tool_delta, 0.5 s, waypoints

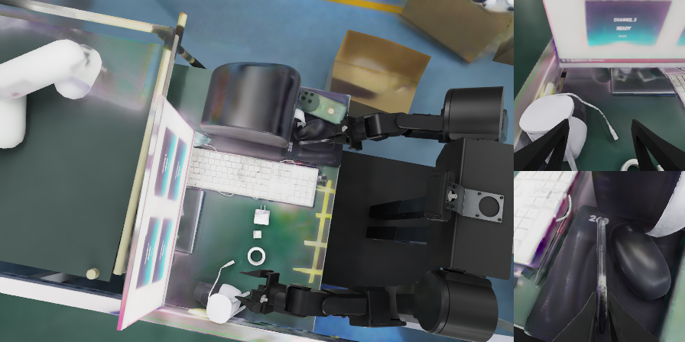R 248 1218 287, -71 70 -8, -9 2 100, 11. L -34 1069 -150, -89 42 16, 18 0 98, 62. Camera 1260, 1 99 15, 100 -1 0

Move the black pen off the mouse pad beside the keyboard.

R507503495499501499489 L500500500500500500501
